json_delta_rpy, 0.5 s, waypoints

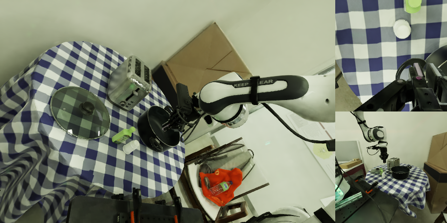R 450 -1 217, 2 1 -100, 99 -14 1, 13. Camera 18 512 612, 62 -64 -46, -15 -67 73

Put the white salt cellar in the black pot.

{"arm": {"position": {"x": -8.4, "y": 29.1, "z": -130.9}, "rotation": {"roll": -0.8, "pitch": 0.5, "yaw": 0.9}, "grip": 0.82}}
